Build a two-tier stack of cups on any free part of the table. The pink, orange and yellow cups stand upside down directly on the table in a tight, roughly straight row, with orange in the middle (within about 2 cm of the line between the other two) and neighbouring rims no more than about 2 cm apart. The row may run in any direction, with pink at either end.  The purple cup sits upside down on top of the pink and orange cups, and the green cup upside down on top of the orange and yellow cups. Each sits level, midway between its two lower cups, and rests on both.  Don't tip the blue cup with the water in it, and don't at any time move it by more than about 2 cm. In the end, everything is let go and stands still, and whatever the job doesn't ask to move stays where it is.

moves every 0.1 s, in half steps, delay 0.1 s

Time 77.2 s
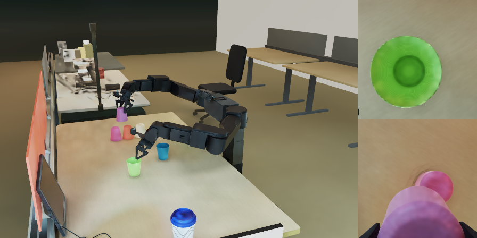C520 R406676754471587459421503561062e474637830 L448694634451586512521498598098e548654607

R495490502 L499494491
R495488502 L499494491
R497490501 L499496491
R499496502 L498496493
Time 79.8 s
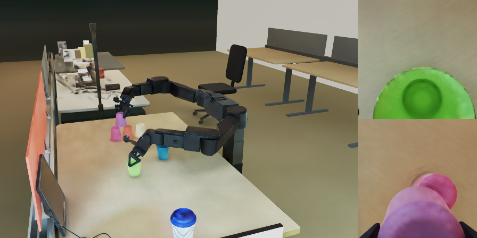C520 R404685753469586460420500560062e473640829 L438704632449586509519501598098e539657611

R503520510 L502524507
R502518511 L502518507
R502518511 L502518507
R502518511 L502518507
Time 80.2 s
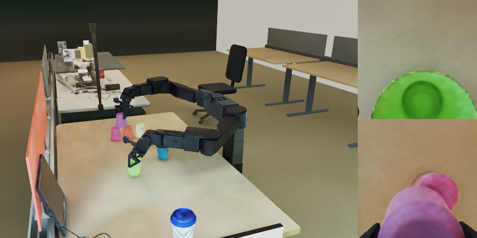C520 R405686753470586460420500560062e472640829 L438705632449586509519501598098e539658611

R503512510 L503518510
R500506506 L502514507
L500508506
L500502504
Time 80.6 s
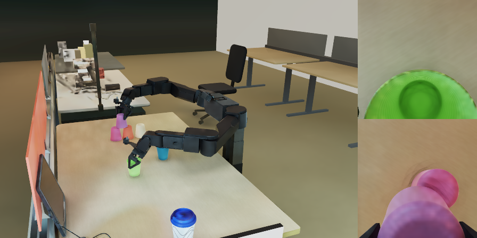C520 R405687754470587460421501561062e473641830 L438707633450586509519501598098e538658611

hold
hold
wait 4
R500500500500500500528 L500502500500500500495
R500500500500500500529 L500502500500500500495
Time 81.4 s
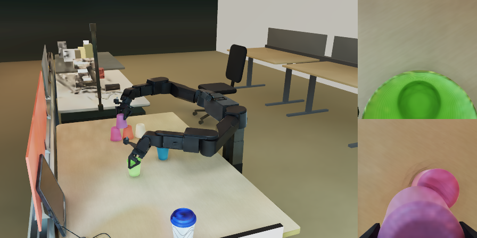C520 R405687754470587460421501561067e473641830 L438707633451586509519500598098e538658611

R500500500500500500518 L501500498500500500491
L500500500500500500491
L501500498500500500491
L500500500502500501491
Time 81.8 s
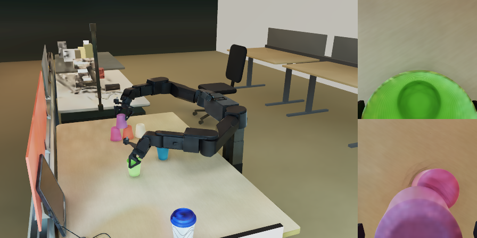C520 R405687754470587460421501561089e473641830 L438707633451586509519500598085e538659611

L501500498500500500491
L501500498500500500491
L500500500500500500491
L501500498500500500495
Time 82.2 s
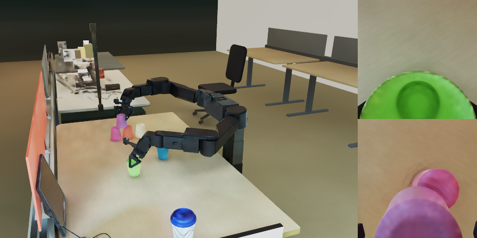C520 R405687754470587460421501561089e473641830 L438707633450586509519500598076e538659611

L500500500500500500495
R505470504496498500500 L501466498508502507495
R507440509494498500500 L500434500517506513505
R511418504485498501500 L498404499524508522500
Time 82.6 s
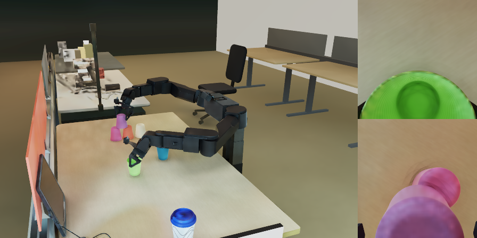C520 R406687755472587460420502560089e473641831 L438706636450586515523497597076e539658611

R513396488474494505500 L500386496528506528500
R523422472468492505500 L502396505529504530500
R529452462465492502500 L504416523529506530500
R541474453464486499500 L512440541529510526500
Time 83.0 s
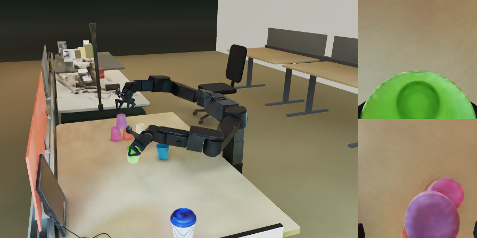C520 R409673752473579445418512557089e476640835 L438689639438571535530481593076e544658608

R541486447464486499500 L516454555528514523500
R543494448465486498500 L518464556528514523500
R545486448465486498500 L517458551530512524500
R544484450465486498500 L519454547530512524500
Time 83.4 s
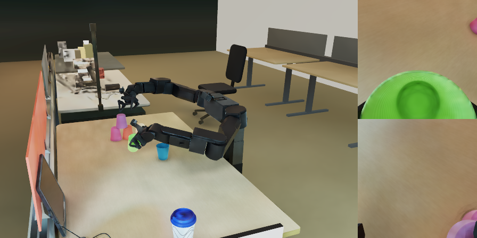C520 R416670742479561424414526544089e477644837 L439679650431549553543468585076e547662607

R544484450464486499500 L516454549529512526500
R542488450465488498500 L518454549530512524500
R544488450465486498500 L517456551530512524500
R545486448464486499500 L516454555529512526500
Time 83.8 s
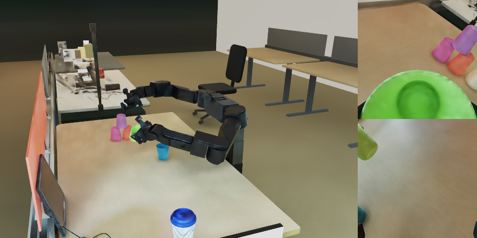C520 R423667732486538409411536529089e476650838 L441671660430524567556460573076e549668606

R546486447465486498500 L516454559530514524500
R549486443465484498500 L515454568530516524500
R548484439465484497500 L514452571531516525500
R551486432465482497500 L515454569531516525500
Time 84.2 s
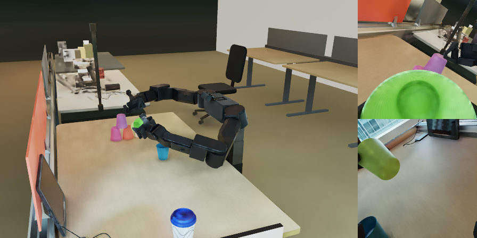C520 R429665725491513401410542514089e474656837 L444662669433496574568457559076e547674608

R554484430464482499500e470552459 L516454566530516524500
R550486435464484499500e472554455 L514454565530516524500
R551484438463482497500 L515452563531516526500
R546478434466482500500 L513462556526512522500
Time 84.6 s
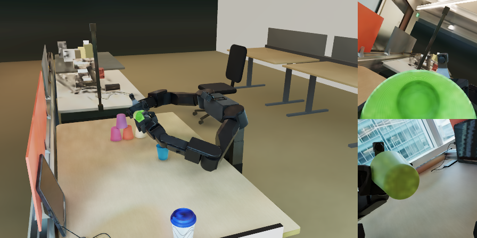C520 R437663715500487401410544494089e470665831 L446653681444469576581459542076e541681612

R538470433464486499500 L507470543522510517500
R519478454477492498500 L505480521511506511500
R509478463485492499500 L499488508
R504468467483494500500 L498492495
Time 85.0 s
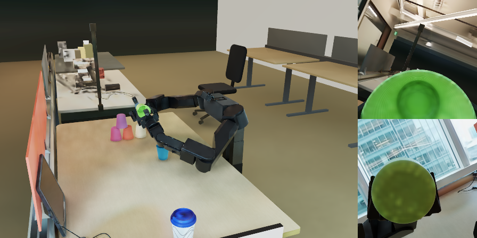C520 R444659706508468406412541478089e465671821 L448649690453455576587462532076e535686616

R504468461484496498500 L498492495
R513476460487494500500 L498494495
R509480471489494500500 L498494495
R502482477492496499500 L497496497
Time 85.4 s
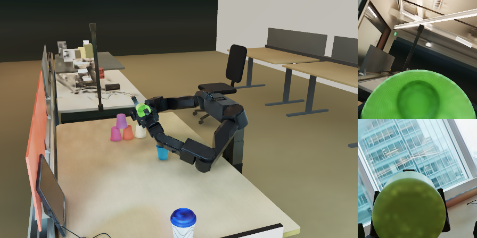C520 R444654701511460409412539472089e463673816 L448648690453454576587463532076e535686616

R501484479494498500500 L497498497
R504482478494498500500
R506480477494496500500
R508480477494496500500
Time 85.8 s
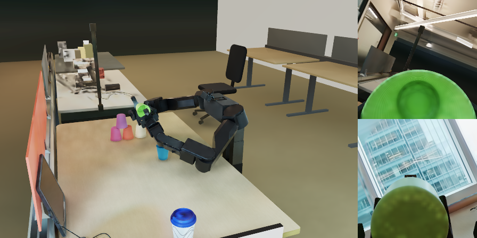C520 R444653699511457410412538471089e462673813 L448648689453454575587463532076e535686616

R507480481494498500500
R506482485494498500500
R505486487
R504488489
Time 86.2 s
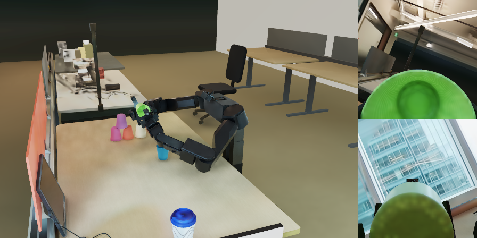C520 R444652697511455411413538469089e462674812 L448648689453454575587463532076e535686616

R506488489
R506488489
R506490489
R505492491
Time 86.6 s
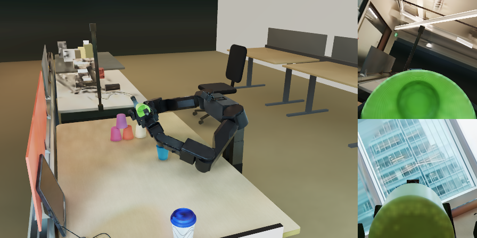C520 R445651697512454412413538469089e462674811 L448648689453454575587463532076e535686616

R501494496
R500496500
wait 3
R501500498500500500495
R501500498500500500495
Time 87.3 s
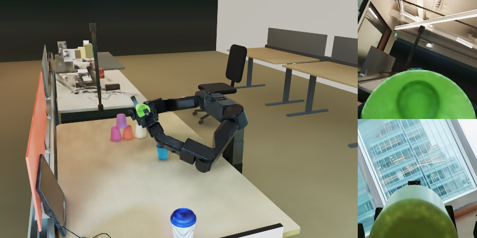C520 R445651696512454412413538468089e461674810 L448648689453454575587463532076e535686616

R503500499500500500491
R500500500500500500491
R502500501500500500491
R500500500500500500491
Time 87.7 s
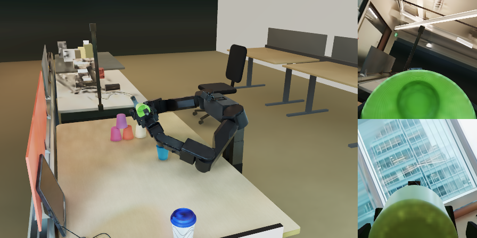C520 R445651696512454412413538468075e461674810 L448648689453454575587463532076e535686616

R502500501500498500491
R502500501500500500491
R497500501500502500491
R500502500502500501491 L503500503
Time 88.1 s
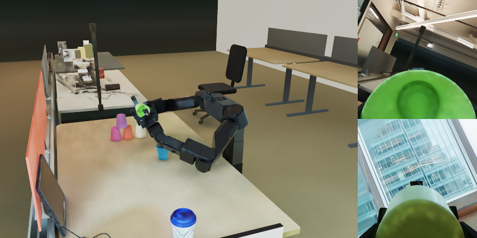C520 R445650696512453412413538468063e461674810 L447648689452454575587463533076e535686616

R497502501502500501495 L503500503
R497502501500500500495 L503500503
R497502501500500500495 L503500503
R497502501500500500506
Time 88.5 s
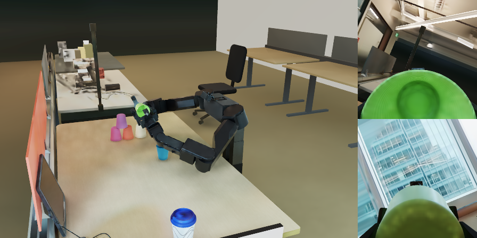C520 R445650696512453412413538468062e461674810 L447648689452454575587463533076e535686616

R496502500
hold
hold
hold
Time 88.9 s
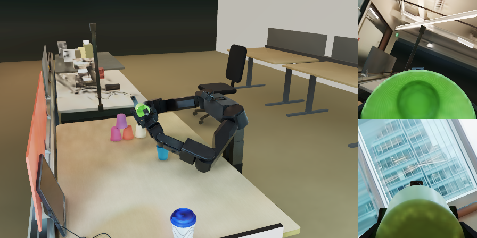C520 R445650696513453412413538467062e461674810 L447648689452454575587463533076e535686616

L500500500501500498525
L501500498501500498525
R494504523511504500500 L508500477500500500515
R492504546521506501500 L516500457
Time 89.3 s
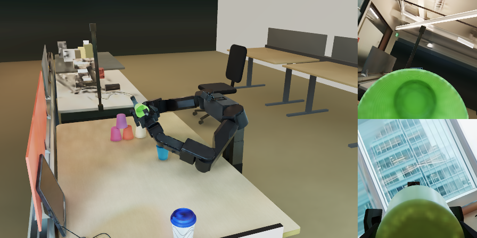C520 R444651696511454412413539469062e462673811 L448648689453454575587463532098e536686616

R487498563528508504500 L521502431
R477504568531512503500 L522506408499492497500
R488502549523510502500 L513508424499492497500
R504504542525506503500 L508512437500494496500
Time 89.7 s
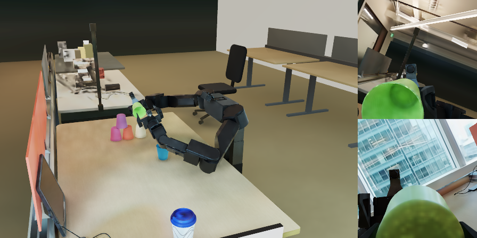C520 R439652705505472404411543483063e465667822 L453646680455453576588465530099e541685612

R505508544533506504500 L509512435501496496500
R495504560537510505500 L502514443500492496500
R491502565537512503500 L489514460500490494500
R496502556535510502500 L494512481500496496500
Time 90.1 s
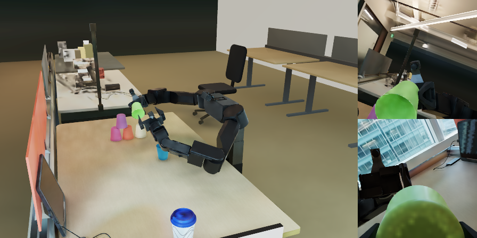C520 R437655714499497400410544500062e470659831 L456646673455453576588465530099e546684610

R499504553535510504500e531476542 L496510483
R497506554535510502500e528480538 L494510483501496496500
R496500556535510504500 L494510483501494496500
R494490557533512508500 L495510485
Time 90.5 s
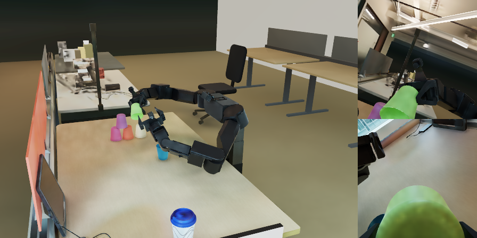C520 R434660724492526404412542519062e475653838 L456647672454453576588464531099e546684610

R492496557534512506500 L499506491
R492512557537510503500 L500502496
R492512557537510503500
R490506556535512504500
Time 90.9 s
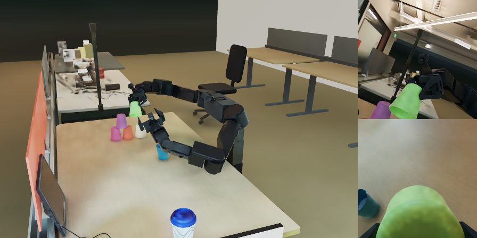C520 R431660734484551415413533536062e479647841 L455648671453454575587463532099e547684610

R487506557537512505500
R489512558537512503500
R487516559535512504500
R487526557531510503500
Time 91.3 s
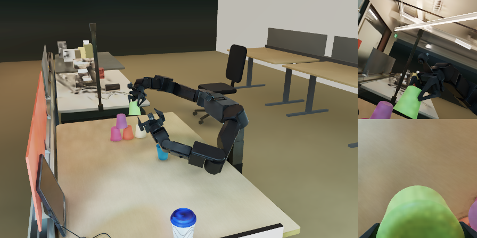C520 R429663745477572434415518550062e481642842 L455648671453454575587463532099e547684609

R489532553525510501500
R491530546519510501500 Le499512504
R495522537515506501500 Le499512504
R497516531512504502500 L500500504
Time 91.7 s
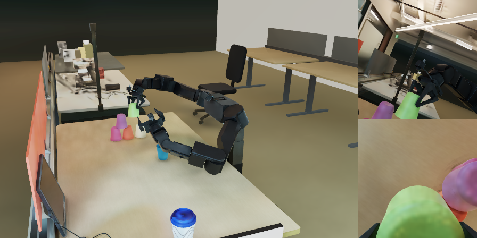C520 R426669753473582449418509557062e482641843 L455648669452453574587462533099e547685609

R497514526510504502500 L499500508
R497514525508504501500 L500500506
R498512523506504502500 L500498504
R498510523506504502500 L500500504
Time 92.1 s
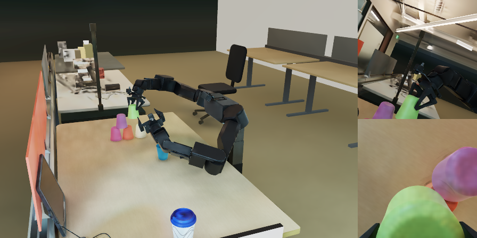C520 R425672756472585455419504559062e482641843 L455648669452453574587462533099e547685609

R500510523506504500500 L500500504
R501510520506502500500 L500498504
R499508519506502502500
R501504515 L500498504
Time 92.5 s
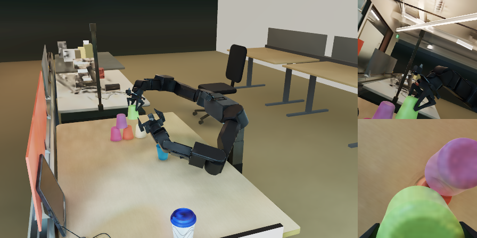C520 R424674759471586459420502561062e482641843 L455648669452454574587462533099e547685610

R504502512
R505500510
R505500510e510492508
R503500510
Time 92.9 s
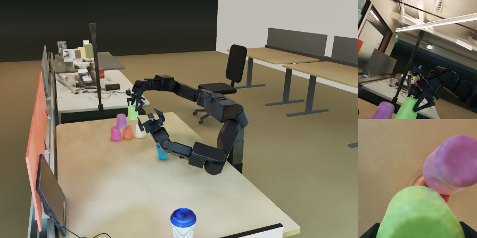C520 R424675759471587460421501561062e483641843 L455648670452453574587463532099e547685610

R505498510
R504500506
hold
hold
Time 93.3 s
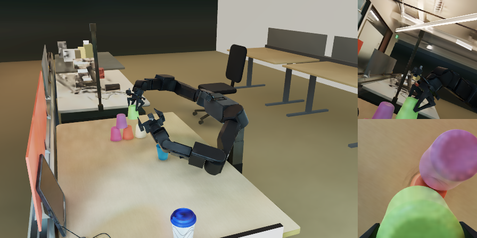C520 R424675761470587461421500561062e483640844 L455648670452453574587463532099e547685610

hold
hold
hold
hold
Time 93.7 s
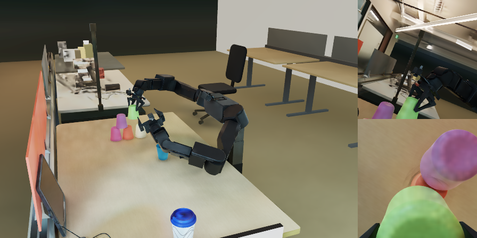C520 R424674761470587461421500561062e484640844 L455648670452453574587463532099e547685610

R502518501
R503534499
R504548501
R501550503
R503546503
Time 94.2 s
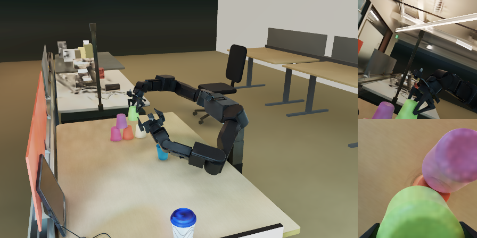C520 R425678760469586459421500561062e484640845 L455648670452453574587463532099e547685610

R501536503
R501528503
R499528502
R499528504
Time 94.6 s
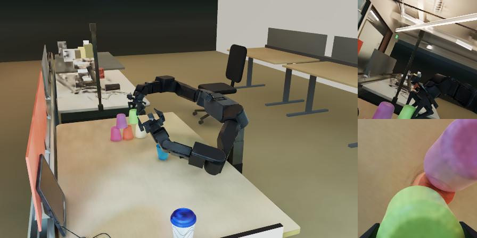C520 R425682760470586459421501561062e484642845 L455648670452453574587463532099e547685610

R499530504
R500530504
R501528503
R501522503
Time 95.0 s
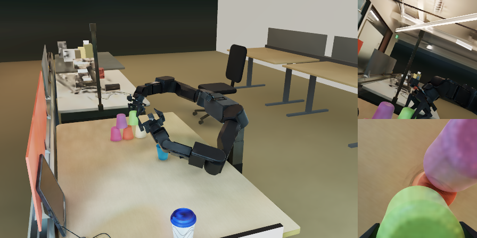C520 R425685760469586459421501561062e483643845 L455648670452453574587463532099e547685610

R499518502
R499514502
R499514502
R499514502
R499514502
